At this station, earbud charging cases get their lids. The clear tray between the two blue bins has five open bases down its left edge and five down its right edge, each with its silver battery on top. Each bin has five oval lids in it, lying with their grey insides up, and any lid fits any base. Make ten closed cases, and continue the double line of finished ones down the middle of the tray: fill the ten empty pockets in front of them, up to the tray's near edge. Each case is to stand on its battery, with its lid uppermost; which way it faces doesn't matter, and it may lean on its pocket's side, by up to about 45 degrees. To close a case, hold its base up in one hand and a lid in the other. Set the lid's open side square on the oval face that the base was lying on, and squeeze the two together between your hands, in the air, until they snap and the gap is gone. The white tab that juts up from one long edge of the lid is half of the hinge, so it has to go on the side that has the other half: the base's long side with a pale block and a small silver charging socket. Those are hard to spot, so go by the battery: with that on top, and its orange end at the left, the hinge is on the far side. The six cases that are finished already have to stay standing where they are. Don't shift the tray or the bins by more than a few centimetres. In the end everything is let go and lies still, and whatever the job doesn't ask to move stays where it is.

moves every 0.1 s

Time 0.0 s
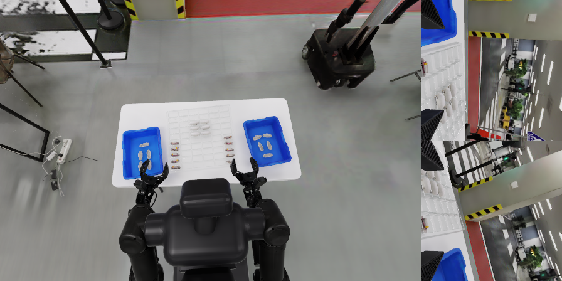C569 R541778341479508598594530517103e557742200 L428784337522510597597490479104e437748200

L492505502496499501460
L484509504491498501460
L480508505487498502460e464492496
L480508505485497503460e455490496
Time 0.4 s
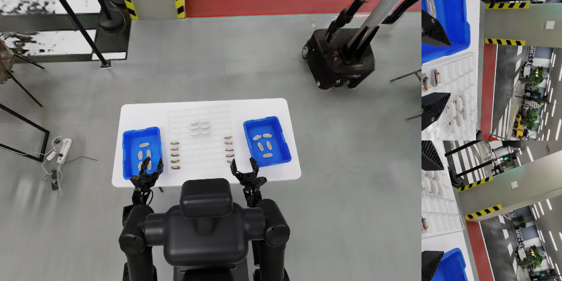C569 R541778341479508598594530517103e557742200 L421789338518525595598488485062e430747199

L486511503483499504475
L486511503483499503485
L483508506484498503495e468499514
L482508507485497503500e467502520
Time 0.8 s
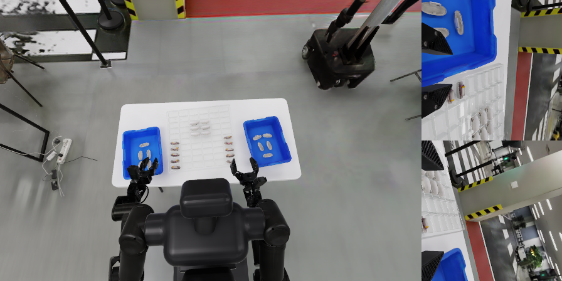C569 R541778341479508598594530517103e557742200 L414796338513550585599488492043e417746203

L484510507485498504500
L485511507485497504500
L486510508485497503500
L487511508485497503500
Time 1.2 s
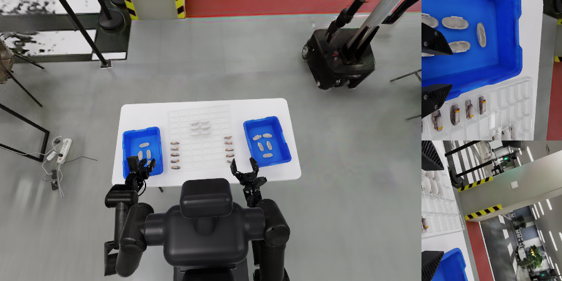C569 R541778341479508598594530517103e557742200 L409804338508571570600491499043e410750215

L486512509485497503500
L488514508485497502500
L491514508485497502500
L494513507487498502500
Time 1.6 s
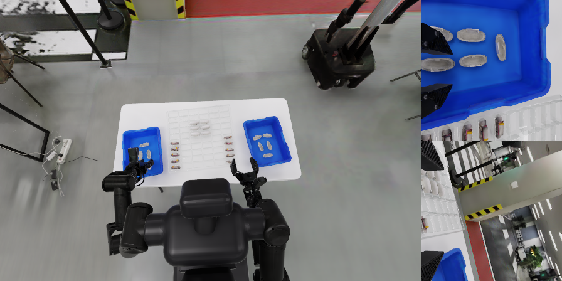C569 R541778341479508598594530517103e557742200 L403811339502586551600495505043e408755233

L498507508492499501500e495502532
L498507505492499501500e485494526
L495509502491498501500
L495508502492498501500
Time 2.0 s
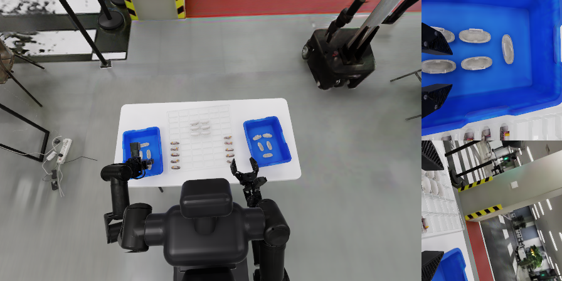C569 R541778341479508598594530517103e557742200 L403815340500592540600497508043e404754244

L497507501493499501500
L497505501495500501500
L497505501494499501500
L498506500492499502500
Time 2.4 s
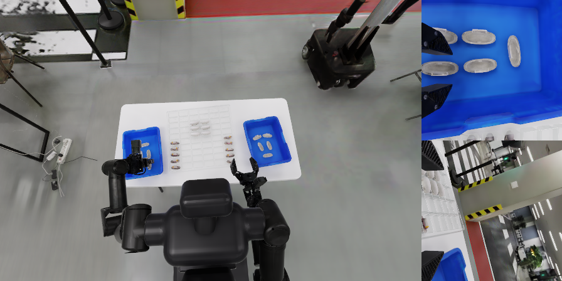C569 R541778341479508598594530517103e557742200 L402817339498595531599499510043e400751250

L498506501492499501500
L499503502496499500500
L499500502
hold
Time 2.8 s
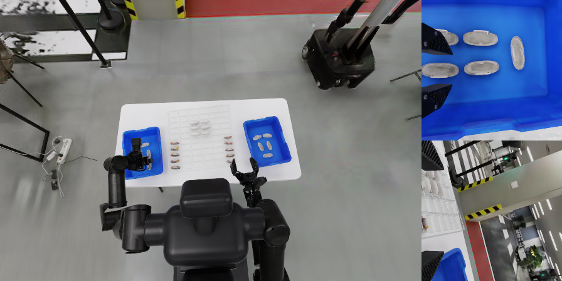C569 R541778341479508598594530517103e557742200 L401818340497597526599500511043e399750255

Le496497500
Le496497500
L498501499
hold
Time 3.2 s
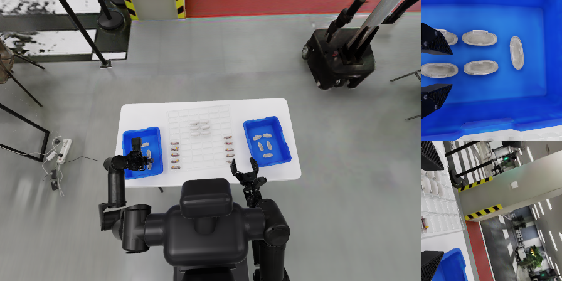C569 R541778341479508598594530517103e557742200 L401818340497596526599500511043e398749255

hold
hold
L500507501
L500513502
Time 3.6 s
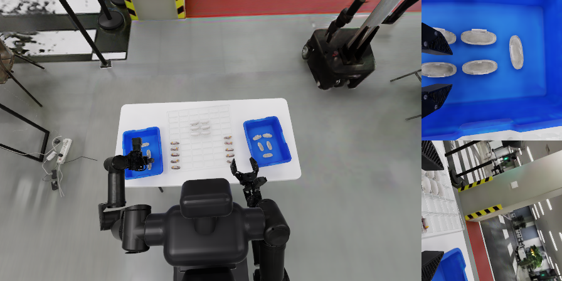C569 R541778341479508598594530517103e557742200 L402820341497596526599500511043e397749255

L500510500
L500508500e486490500
L500508501e483487500
L498510498
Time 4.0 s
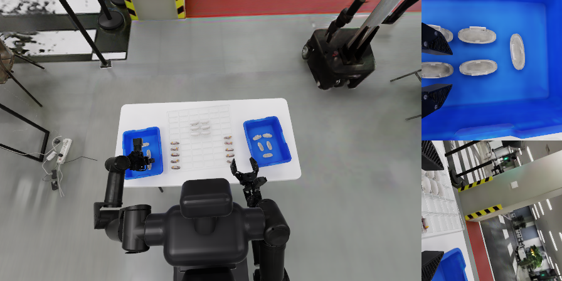C569 R541778341479508598594530517103e557742200 L402823341497596526599500511043e393746254

L501508499
L499506502
L499506503e490491504
L499506503e489490504
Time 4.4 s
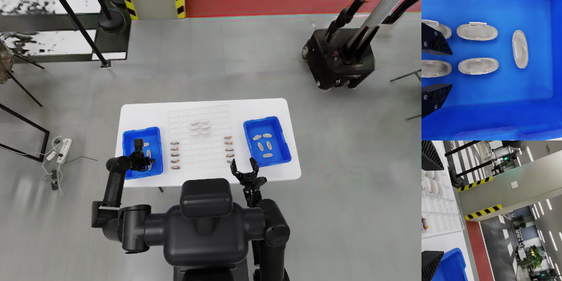C569 R541778341479508598594530517103e557742200 L402827341498596526599499511043e391744255

L498505501
L500501502
L500499502
L500499502
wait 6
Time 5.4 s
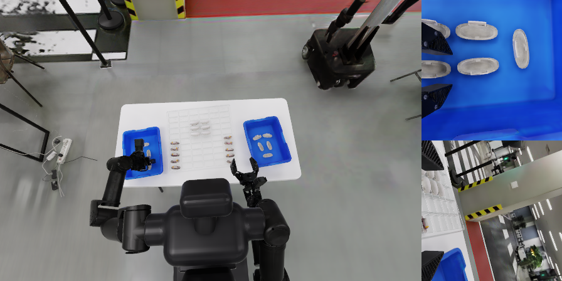C569 R541778341479508598594530517103e558742200 L402827342497597526599500511043e390743255

R491500501501497500460 L500499500500499501472
R482500501502494500460 L500499500500499501472
R476501502503490500460e530505511 L503494498500500499480
R475501502503488499468e541506516 L501487497500500499493e491492498
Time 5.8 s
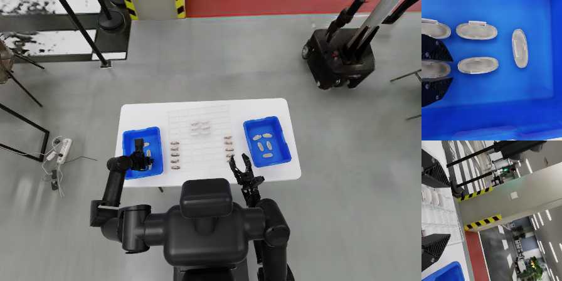C569 R534778341470505595592530527062e563744202 L402825342498597526599499512022e389743254

R476502502503487499483 L500476494503504497493e480483487
R477501502503488500492 L501469491507508495493
R485501502502492499500e526503515 L500475491506507496490
R485500501503493499500e529502517 L502477491506507496490
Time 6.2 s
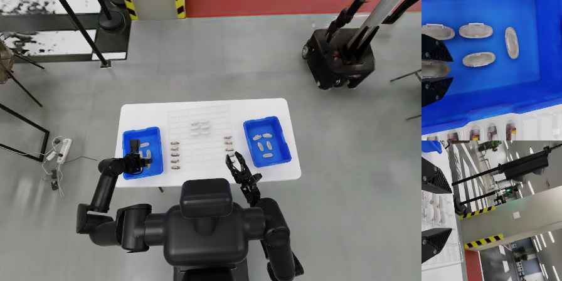C569 R527778342457501590587528541051e573746209 L404814340508594534600491502022e382735247

R479501500503489499500 L507471492508509494490
R483502500502491500500 L503476492507508496490e483477478
R486500502502492500500 L506477492507508496490e486478479
R481501501502491500500 L512473492508509493490
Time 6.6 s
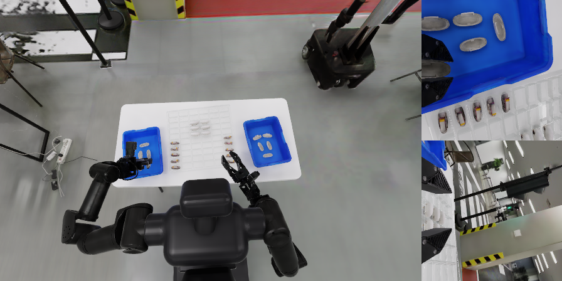C569 R519778342446498584581526553051e578747214 L409803338523587543597482487022e376727239

R485501502502492499500 L508478494506507495490
R484501501503491499500e511504517 L510481494507507495490
R481501501503490500500e511506521 L519476496510510493490
R485501501502492500500 L512484496506507496490
